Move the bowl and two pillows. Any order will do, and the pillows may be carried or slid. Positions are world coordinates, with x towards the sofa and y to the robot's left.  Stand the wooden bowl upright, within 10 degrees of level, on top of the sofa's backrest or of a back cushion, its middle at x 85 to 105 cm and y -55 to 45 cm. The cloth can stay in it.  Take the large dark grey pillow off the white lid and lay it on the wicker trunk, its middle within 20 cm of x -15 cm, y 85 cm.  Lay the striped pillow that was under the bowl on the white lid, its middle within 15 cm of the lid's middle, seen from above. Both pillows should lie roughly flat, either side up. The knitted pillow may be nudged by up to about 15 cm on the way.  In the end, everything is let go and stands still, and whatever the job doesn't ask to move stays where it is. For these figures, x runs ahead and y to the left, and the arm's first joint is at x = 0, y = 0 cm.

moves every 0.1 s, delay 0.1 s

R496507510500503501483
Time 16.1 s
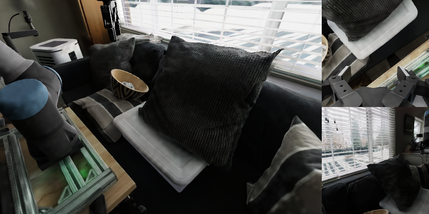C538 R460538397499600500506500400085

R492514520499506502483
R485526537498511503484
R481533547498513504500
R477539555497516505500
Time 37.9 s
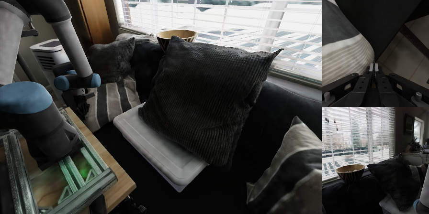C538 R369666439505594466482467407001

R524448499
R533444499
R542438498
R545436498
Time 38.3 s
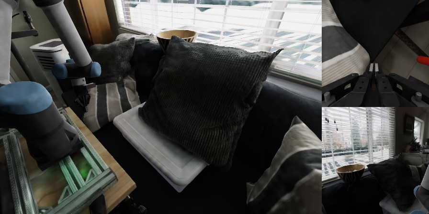C538 R379646439504594466482467407001

R547435497
R548436497
R550437497501501499499
R551439497501503498499
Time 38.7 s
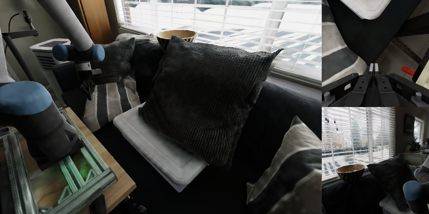C538 R396623438504594466482467407001

R554442497502506498499
R557445498503508498499
R561449500505511498499
R563451501505513498499
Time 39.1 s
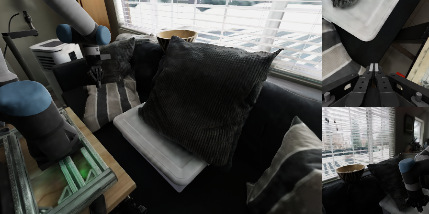C538 R415604438502595469473471408001

R566455501506516498499
R568457501506517498499
R568460501507519498499
R567459502507519498499
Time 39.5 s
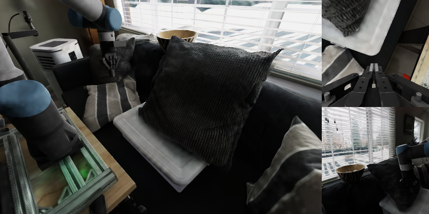C538 R439589438498597476453478414001

R567459502507519498499
R567459502507519499499
R567460501507519499499
R567460501507520499499
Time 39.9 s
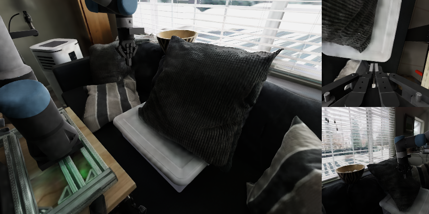C538 R463575439494599486433486427001

R567460502507519498499
R567460502507519498499
R566461502507519498499
R566462501506520499499
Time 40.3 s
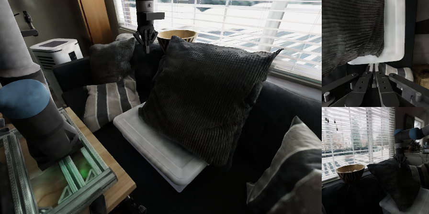C538 R487560440494600496418493444001

R567462501506520499499
R568462501506519499499
R570470503506517499499
R571478504506515499499
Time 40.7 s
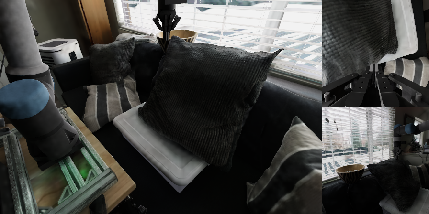C538 R512547441496600505406498465001

R570492506504511500499
R568500506503508500499
R565513508501504500499
R563519508
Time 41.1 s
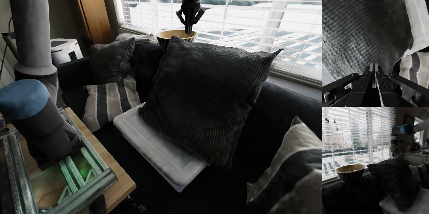C538 R537546444497599510403500476001

R560524509
R558523508
R546519506
R534514504
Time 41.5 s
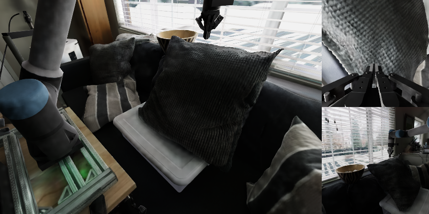C538 R558554447497599510403500476001

R516507501
R507503499
R500501498
hold
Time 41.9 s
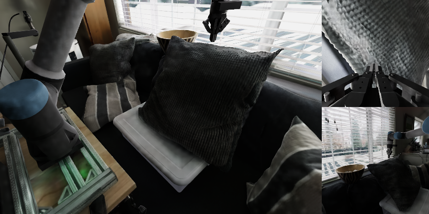C538 R562556448497599510403500476001

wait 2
R500507499
R500513499
R500519499
R500520499
R500521498
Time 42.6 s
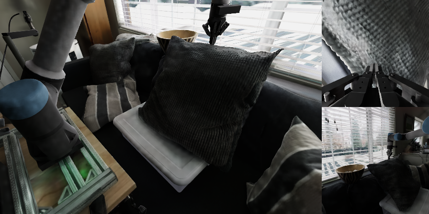C538 R562561448497599510403500476001

R500521498
R500522498
R499523498
R498524497
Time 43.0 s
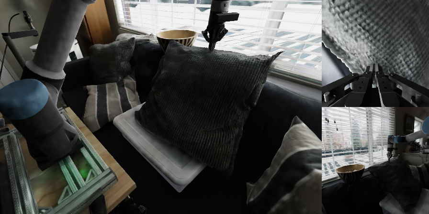C538 R561567447498599510403500476001

R498524497
R497525496
R497524496
R496525495
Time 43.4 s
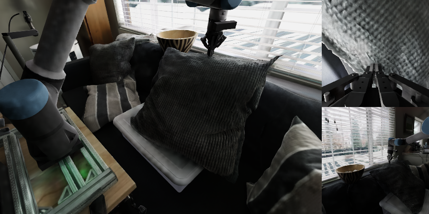C538 R560575446498599510403500476001

R496524496
R495525495
R495525495
R495525494
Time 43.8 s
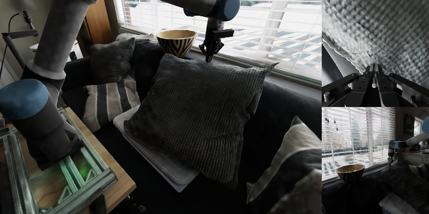C538 R559583445498599510403500476001

R495524494
R494522494
R494520494
R494518494500500500540
